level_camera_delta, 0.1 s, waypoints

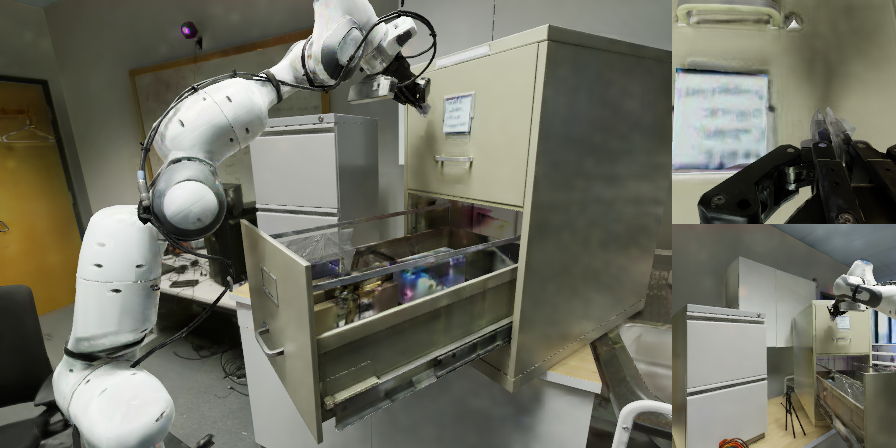R 226 -62 862, 66 59 47, -56 -3 83, 0. Camera 590, -1 24 97, 100 5 0

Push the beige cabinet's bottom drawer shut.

R425501456487498513501
